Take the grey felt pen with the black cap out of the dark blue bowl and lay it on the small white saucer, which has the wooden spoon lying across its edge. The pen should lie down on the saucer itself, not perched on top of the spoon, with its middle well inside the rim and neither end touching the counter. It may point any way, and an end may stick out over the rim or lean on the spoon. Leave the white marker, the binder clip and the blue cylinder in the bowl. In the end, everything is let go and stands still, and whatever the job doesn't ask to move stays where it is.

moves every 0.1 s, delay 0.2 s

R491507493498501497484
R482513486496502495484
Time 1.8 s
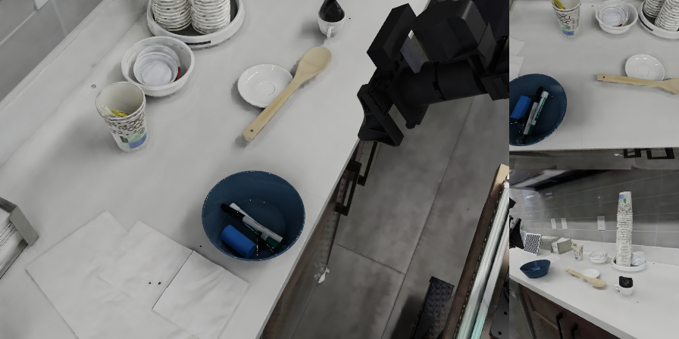C556 R546664386436567537548498587073

R474521480495503492476
R471530477493504489491
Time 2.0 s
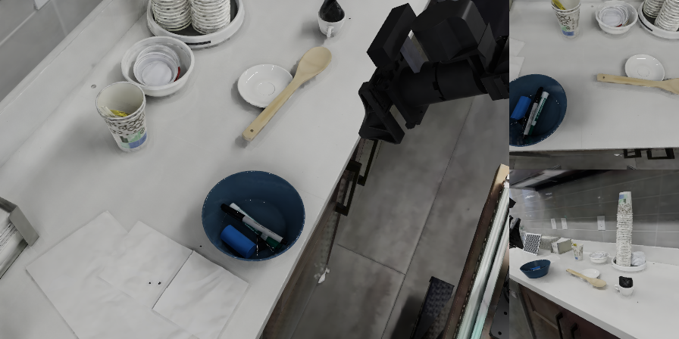C556 R545664385435567537548498588057

R476534480493506488490
R478533481493508487492
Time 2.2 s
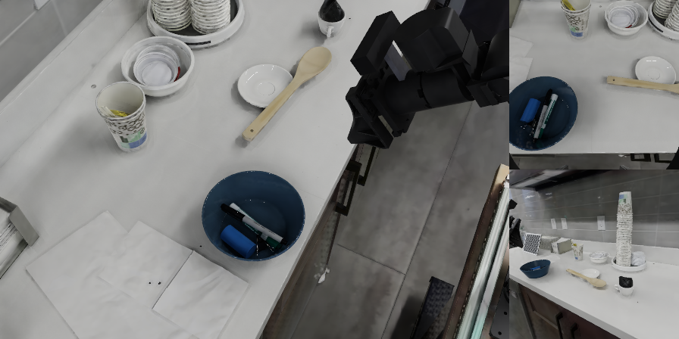C556 R539666381436569535547499588041

R479531481494508488482
R478529480494508488493
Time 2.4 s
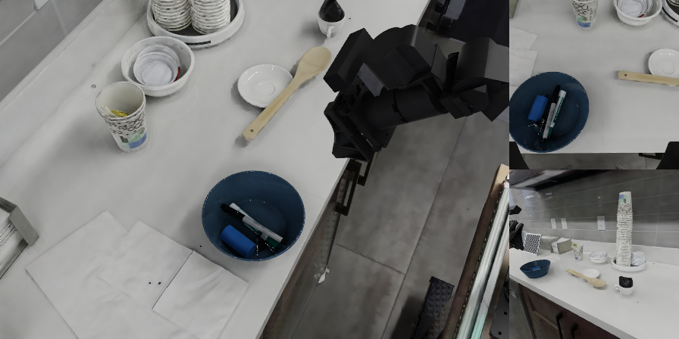C556 R534670377440573533547500588036

R478532480494507488507
R479533481494507487500
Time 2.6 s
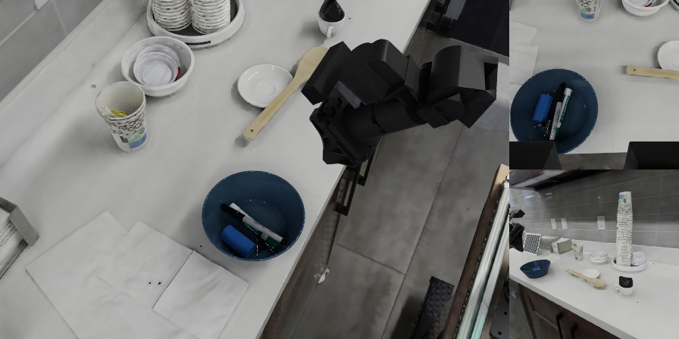C556 R529674374444576532549500587021

R480533481494507487500
R482532482494506487500
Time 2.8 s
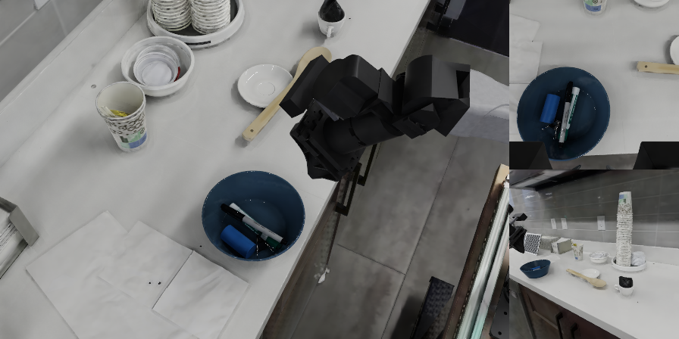C556 R522679370448580530551501586023

R486530485495506488500
R490527488496505489500
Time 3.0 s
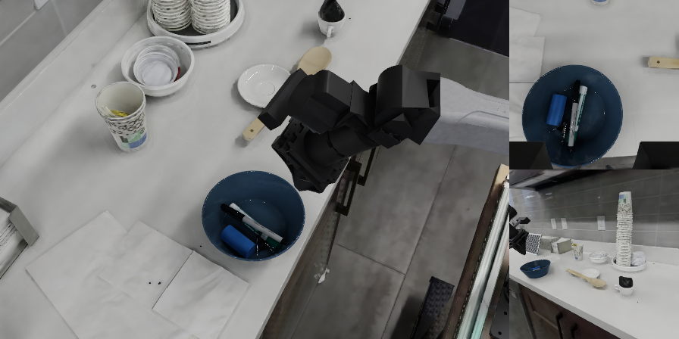C556 R519681367451582529552501585023

R494524491497505490500
R497521492497504490500
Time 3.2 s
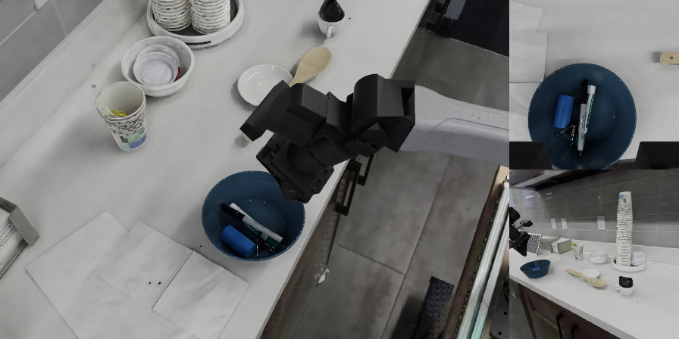C556 R515685365455585527554502584023

R499520494498504491500
R500519496498503491500
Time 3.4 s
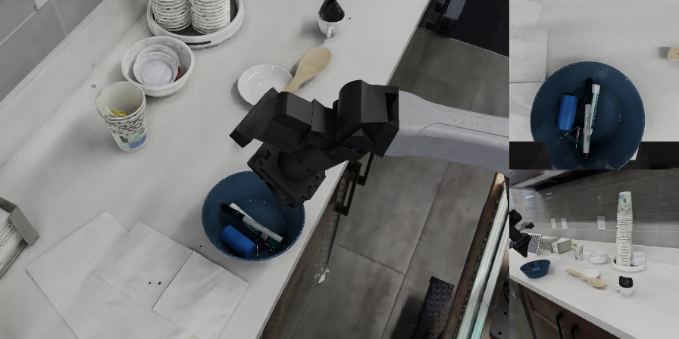C556 R513687363457586526555502583023

R501519497498502491500
R500518498498502492500
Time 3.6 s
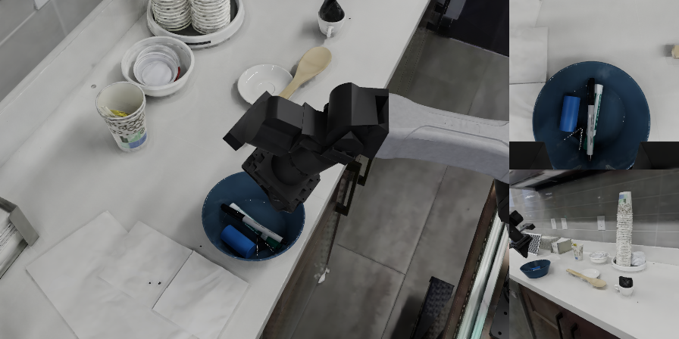C556 R511688363459587526556502583023

R501519497498502492500
R501519496498502492500
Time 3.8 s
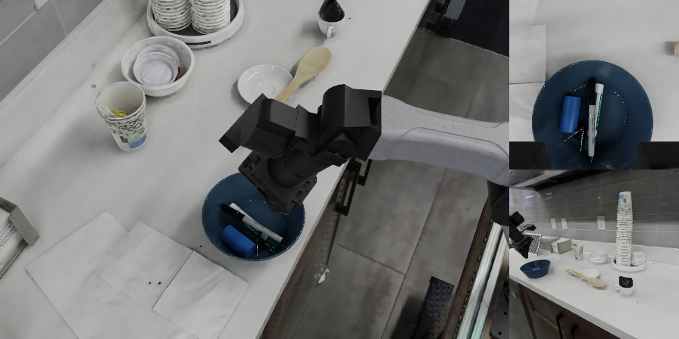C556 R511689363460588526557502582023

R502517496498501493500
R503515496499501494500
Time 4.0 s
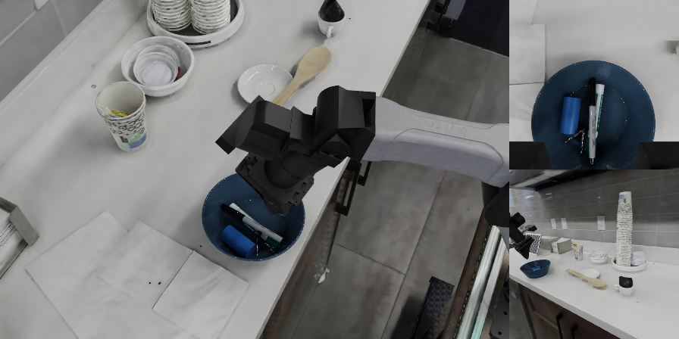C556 R510691363462589525558502582023

R505513496499500494500
R505512497499500494500
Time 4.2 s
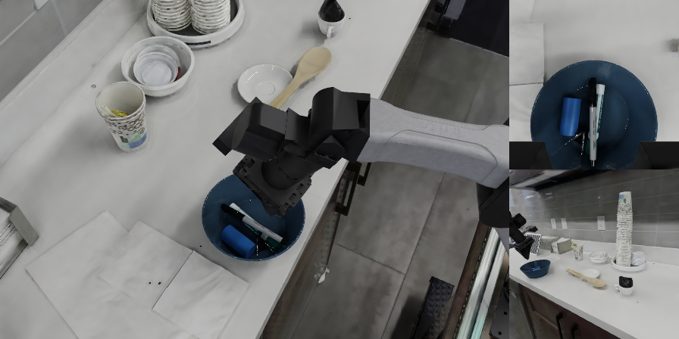C556 R509691363462589525558501581023

R505512497499500494500
R504512497499500494500
R503511497499500495500
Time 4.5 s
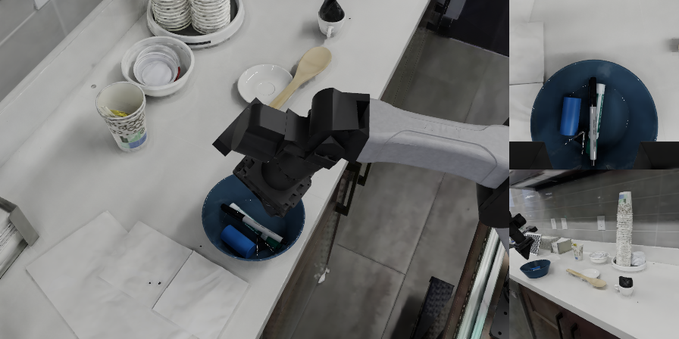C556 R510692362463589525558501581023

R502507498499500497500
R502503499
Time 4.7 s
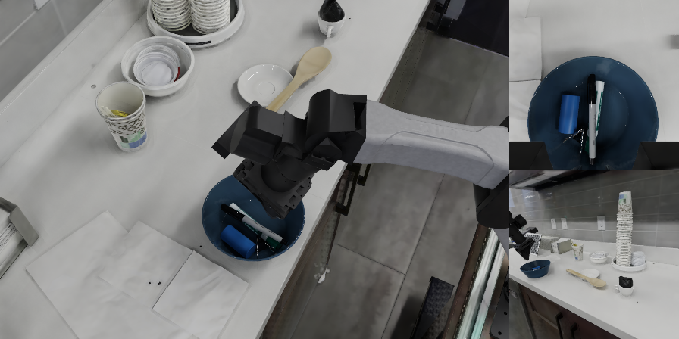C556 R510693362465590525558500581023

hold
hold
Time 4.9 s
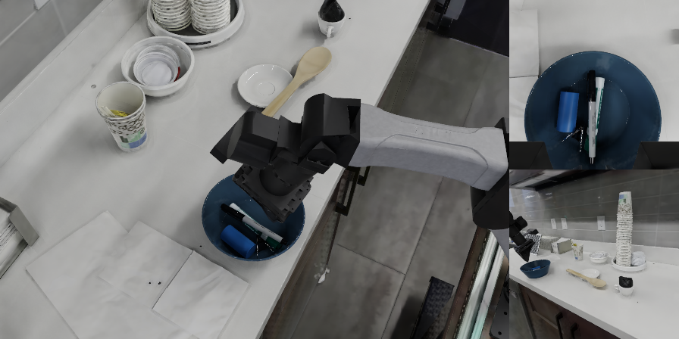C556 R510695362467591524558499581023

hold
R494512505
R487523510
R485524511
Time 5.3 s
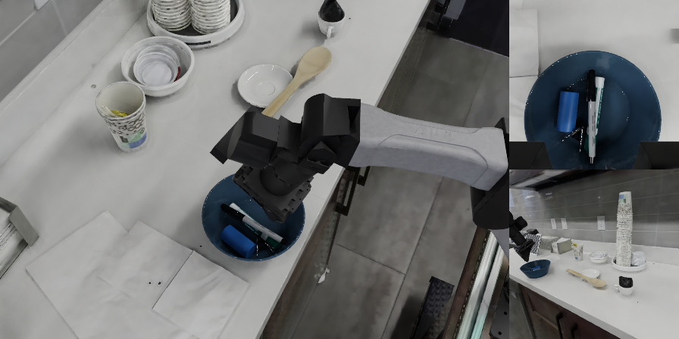C556 R510695362468591524558499581023

R482526511
R484527512
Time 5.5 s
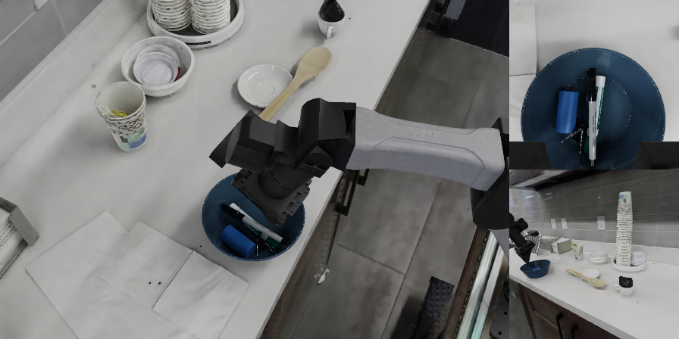C556 R510698362468592524558499581023

R485526512
R486523512
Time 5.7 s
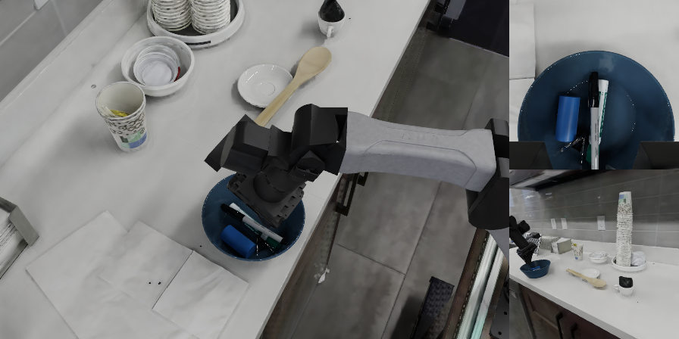C556 R508702363468592524558499581023

R487520511
R489515509
